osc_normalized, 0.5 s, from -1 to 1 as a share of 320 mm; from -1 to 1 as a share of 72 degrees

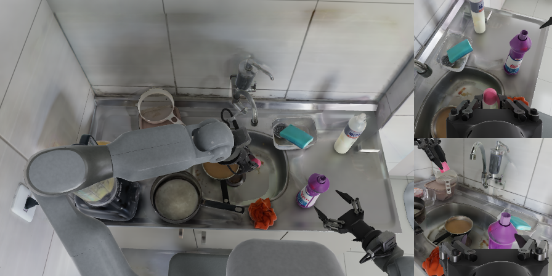R 353 -289 363, 75 49 -45, 58 -81 8, 89. L 441 -63 432, 20 -47 -86, -93 -38 -1, 26. Camera 29 55 1435, 44 3 -90, 4 -100 -1

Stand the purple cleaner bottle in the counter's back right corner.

[0.015, -0.079, -0.039, 0.043, 0.049, -0.022, -1.00, 0.001, -0.004, 0.022, 0.054, -0.005, -0.036, 1.00]
